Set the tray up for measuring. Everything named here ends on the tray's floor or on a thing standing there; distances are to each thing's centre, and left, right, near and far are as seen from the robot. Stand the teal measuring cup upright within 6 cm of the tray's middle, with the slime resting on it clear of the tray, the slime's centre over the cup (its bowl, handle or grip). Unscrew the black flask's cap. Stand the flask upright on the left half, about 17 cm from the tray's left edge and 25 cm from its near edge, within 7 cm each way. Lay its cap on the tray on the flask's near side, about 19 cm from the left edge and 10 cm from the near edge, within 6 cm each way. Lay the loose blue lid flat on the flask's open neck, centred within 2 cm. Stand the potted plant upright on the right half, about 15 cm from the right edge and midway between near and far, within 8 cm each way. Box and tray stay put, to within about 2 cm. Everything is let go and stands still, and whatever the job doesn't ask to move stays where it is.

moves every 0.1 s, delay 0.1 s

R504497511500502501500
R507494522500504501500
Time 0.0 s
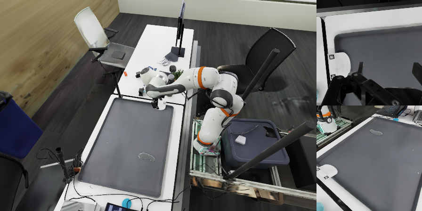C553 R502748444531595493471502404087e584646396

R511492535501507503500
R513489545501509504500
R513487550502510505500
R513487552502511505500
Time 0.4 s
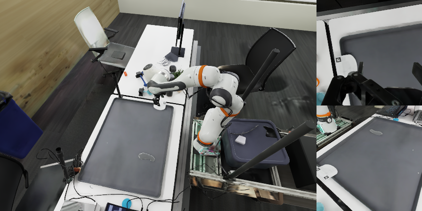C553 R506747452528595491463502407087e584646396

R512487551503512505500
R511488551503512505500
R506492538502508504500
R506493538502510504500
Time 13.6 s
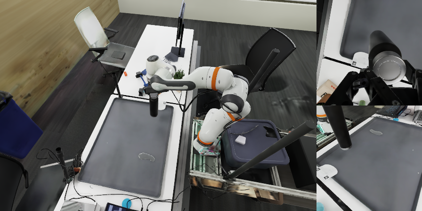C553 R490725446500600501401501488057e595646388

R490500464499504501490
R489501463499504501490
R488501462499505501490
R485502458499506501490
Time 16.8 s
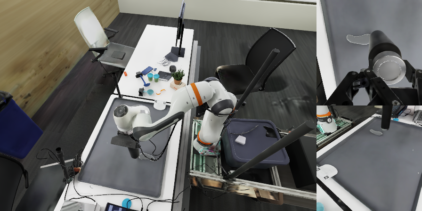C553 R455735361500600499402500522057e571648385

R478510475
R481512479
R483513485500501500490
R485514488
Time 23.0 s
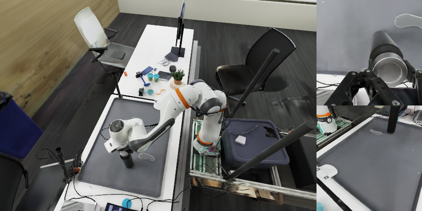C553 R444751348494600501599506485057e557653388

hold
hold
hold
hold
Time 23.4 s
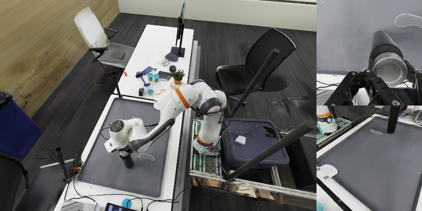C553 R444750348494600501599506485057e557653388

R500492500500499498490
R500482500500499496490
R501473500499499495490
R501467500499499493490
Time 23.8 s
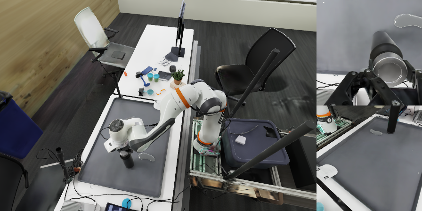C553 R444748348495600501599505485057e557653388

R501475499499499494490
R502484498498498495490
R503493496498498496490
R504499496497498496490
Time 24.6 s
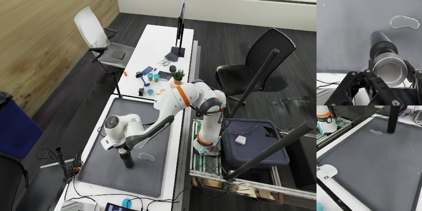C553 R444742349499600501599501485057e556653388

R500498498
hold
hold
hold
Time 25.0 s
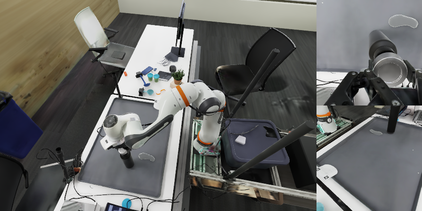C553 R444741348501600500599499486057e556653388

hold
hold
hold
hold
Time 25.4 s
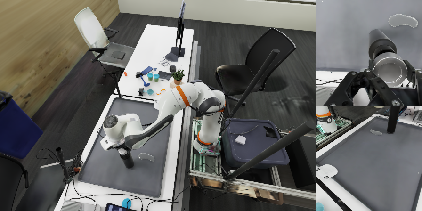C553 R444741348501600500599499486057e556653388

hold
R511496499
R521492497
R536491493
R548491493
R550493496
R551505498503500502490
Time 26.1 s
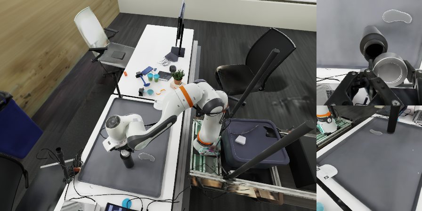C553 R451739344502600497599497486057e561651386

R549517500503501503490
R547527500503501503490
R541536501502501504490
R536542502502501504490
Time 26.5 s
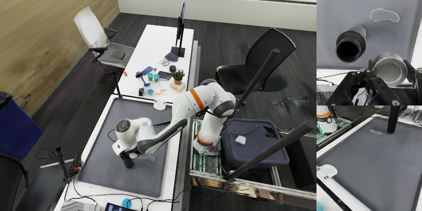C553 R462741341504600498599496486057e571648383

R532545503502501504490
R523534505502500504490
R520534505502501504490
R519536504501501505490
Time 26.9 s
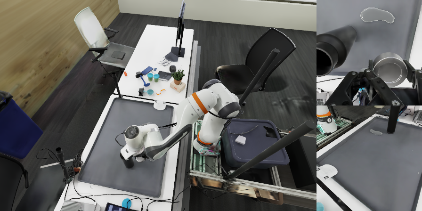C553 R472754340504600499599496486057e576648381

R520542502501501505490
R517534502501501504490
R517536502502502504490
R516538501501502504490
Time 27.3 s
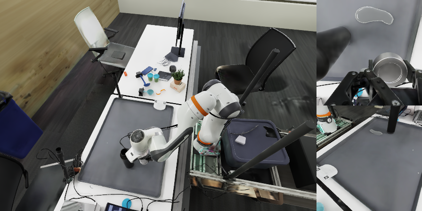C553 R477764340503600499599497487057e576648381

R517545500501502504490
R513537500501502503490
R512540500501502503490
R510542501502502503490
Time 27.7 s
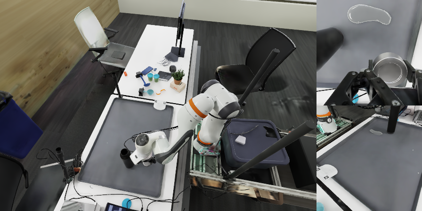C553 R481774339503600498599497486057e574648381

R511548500502501503490
R510539500502501503490
R510541498
R509543498
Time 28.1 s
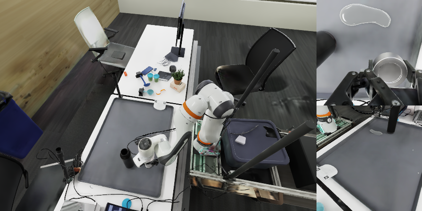C553 R484785339502600500599498486057e567649382

R509547498
R508538497
R506536497
R504532498
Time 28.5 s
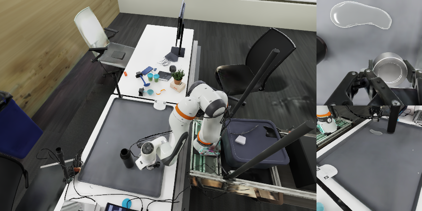C553 R486796339502600501599498486057e559652385

R503530498
R503523497
R503520496
R502516496
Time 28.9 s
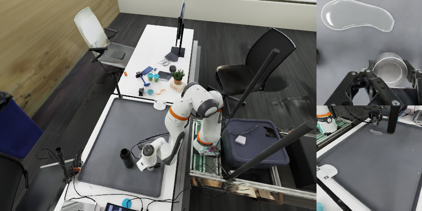C553 R487804339502600501599498485057e552655386

R500514496
R500512496
R499511496
R499510495
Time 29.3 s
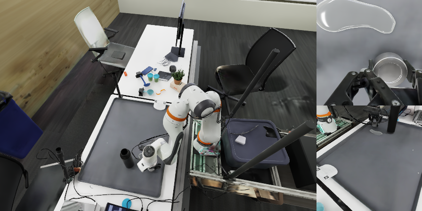C553 R487808340502600502599498485057e548657386

R499509495
R499508495
R499508495
R499506495498500502490
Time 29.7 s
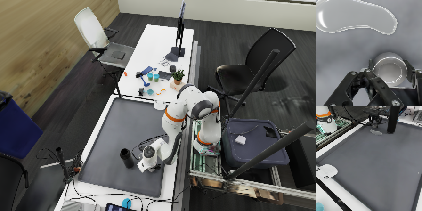C553 R487811340502600502599498485057e546658386

R499504495498500502490
R499503495498500502490
R499503495498500502490
R499503495498500502490
R499503495498500502490
R499503495498500502490
R499503495498500502490
R499503495498500502525
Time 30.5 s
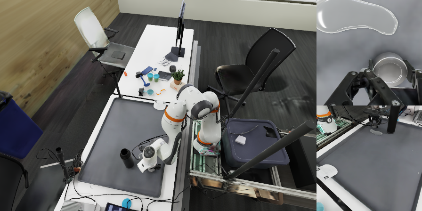C553 R487811340502600502599498485057e546659386

R499503495498500502525
R499503495498500502525
R499503495498500502518
R500502496499501502509
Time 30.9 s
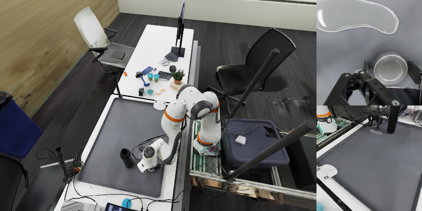C553 R487812339501600501599499485076e545659386

R501501498
hold
hold
R502498501
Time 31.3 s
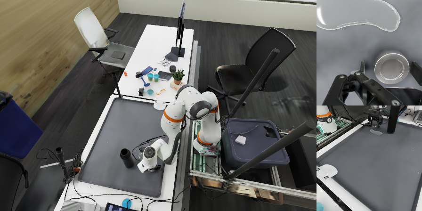C553 R487812338500600500599500484082e544660387

R502499501
R502499502
R501499502
R501498502
R501498502
R501498501
R501498501
R500498501
R500498501
R500498501
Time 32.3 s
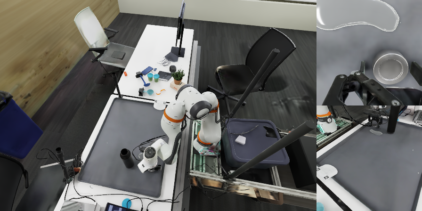C553 R487812338500600500599500484082e544659386

hold
hold
hold
hold
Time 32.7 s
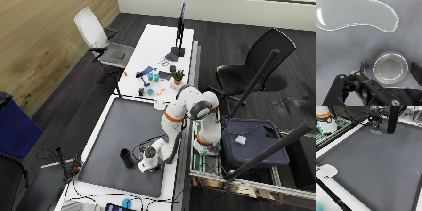C553 R487812338500600500599500484082e546659386

hold
R500488500
R500475500
R497460489
R495449480
R492453471
R489462463501498498500
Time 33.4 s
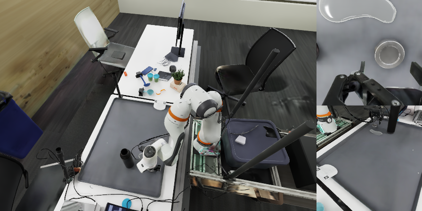C553 R486802334498600499598502483082e551655385

R487472459501498498500
R490484466500499497500
R487489464498500496500
R483493460497500496500
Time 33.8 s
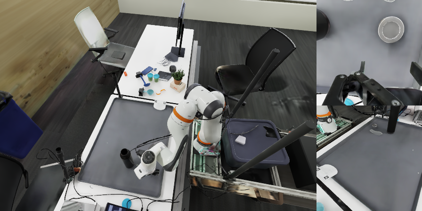C553 R482793325496600501599504485082e556654382

R479494454496501495500
R482498460497501495500
R478501460494500496500
R473504461491500497500
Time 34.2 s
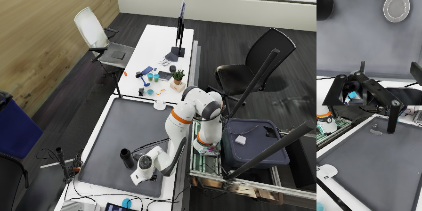C553 R478789314496600498599504485082e552655381

R467505459489500497500
R471506464490500498500
R467509464487500498500
R462512464485499499500
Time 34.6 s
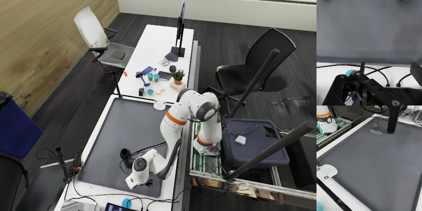C553 R472788306495599491599503484082e546659381

R456513463483499499500
R462512471485498499500
R462515473485499498500
R464516474486499498500
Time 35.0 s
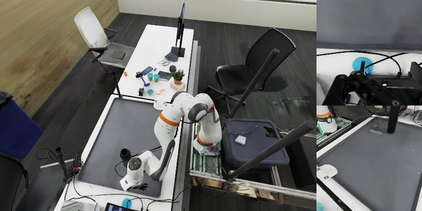C553 R463790298493598479599503484082e538665382

R466515474487499498500
R469514475488498498500
R472512478489499498500
R479509482491499498500
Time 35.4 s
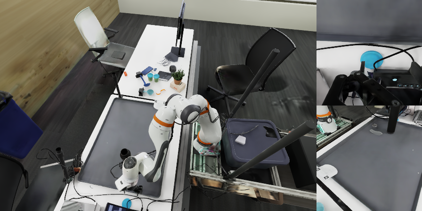C553 R455793293493595471599503484082e531671383

R483509483492499498500
R486509484493499498500
R488509485493499499500
R488510485494499499500
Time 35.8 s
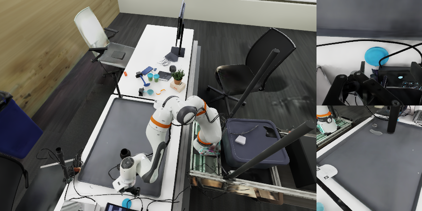C553 R452795290493594467599502484082e527675383

R489510486494499499500
R489511485494499499500
R489510487495499499500
R490508489496499498500
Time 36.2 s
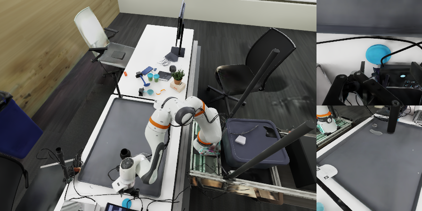C553 R451796288493593465599502484082e525677383

R491507492496499498500
R492506493497499499500
R493505494497499499500
R493505495497499499500
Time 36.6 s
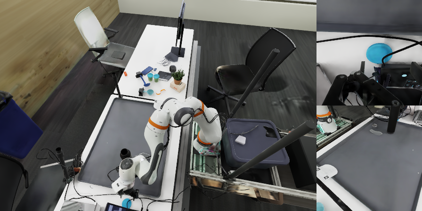C553 R450797287493593464599501484082e525678383

R494505495497499499500
R496504496
R498502497
hold
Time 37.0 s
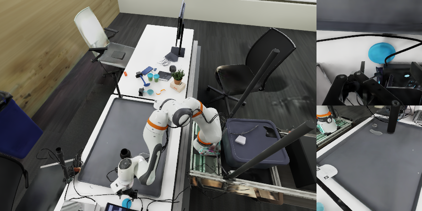C553 R448798286494592462599501485082e523680383

R500498500
R501497501
R501498502
R502499503
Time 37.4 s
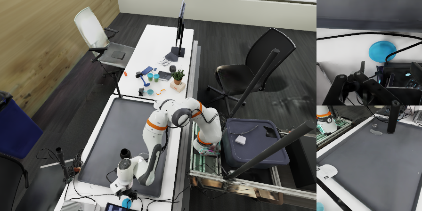C553 R448799285494592461599500485082e522681383

R502499503
R502500503
R502500502
R503500502
R503500502
R503500502
R502500502
R502499502
R501499502
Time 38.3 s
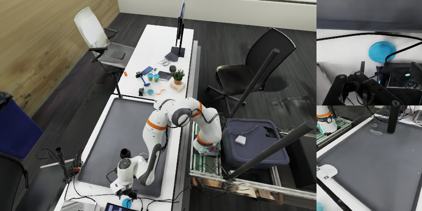C553 R448799285494592461599500485082e522681383

R501498502
R500498502
R500498501
hold
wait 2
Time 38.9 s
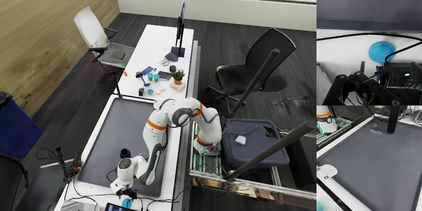C553 R448798286494592461599500485082e523681383

hold
hold
R493506495500500499460
R487511490499500500460
R486511490499500500460
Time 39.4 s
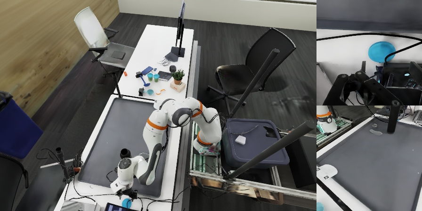C553 R448798286494592461599500485074e522681383

R484517487499500500460
R483522486499500500460
R484523486499500500460
R485523487499500500460
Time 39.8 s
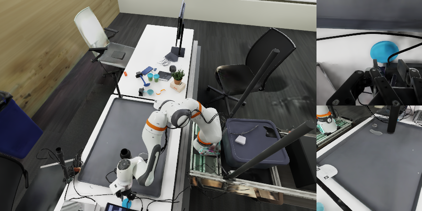C553 R447800284494592461599500485042e521683382

R487522488499500500468
R487520489499500501478
R488519490499499501487
R488519491
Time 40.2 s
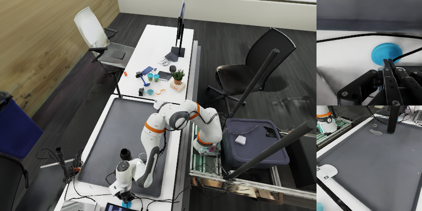C553 R446804283495591460599498484002e519686381

R488516492
R489516492
R489516492
R489514492
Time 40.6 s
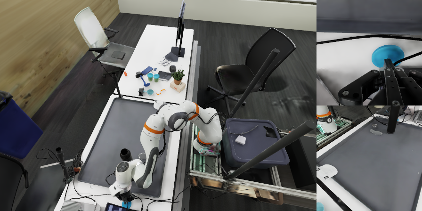C553 R446806282496591460599498485000e518688380

R489512492
R489511493
R489510494
R489510494
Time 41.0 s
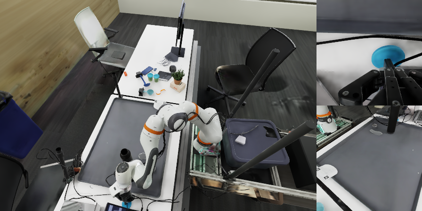C553 R446807282496591460599498485000e518689380

R490509494
R493507495
R496504497
R499504500
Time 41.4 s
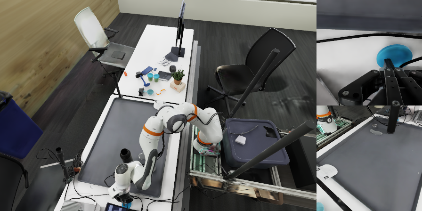C553 R443808280494591459599500485000e517691379

R501504502
R502504502
R502504502
R503504503
R495504505
R488504507
R481504509
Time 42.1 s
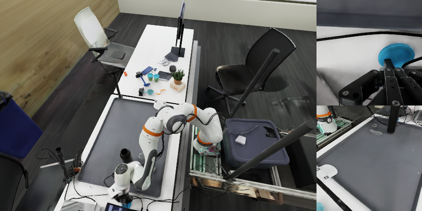C553 R442808279494591459599500485000e516692378

R478505510
R485506509
R487506509
R489506509502499498500
